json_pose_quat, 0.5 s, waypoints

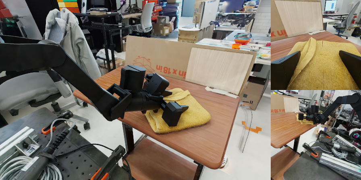R 594 -161 33, 85 -44 -29, -46 -89 0, 86. Camera 205 -332 341, 62 57 -53, 64 -76 -6
{"arm": {"position": [0.594, -0.161, 0.033], "rotation": [0.142, 0.778, -0.192, 0.581], "gripper": 0.086}}

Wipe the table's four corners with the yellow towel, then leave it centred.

{"arm": {"position": [0.625, -0.168, 0.028], "rotation": [0.089, 0.797, -0.126, 0.583]}}
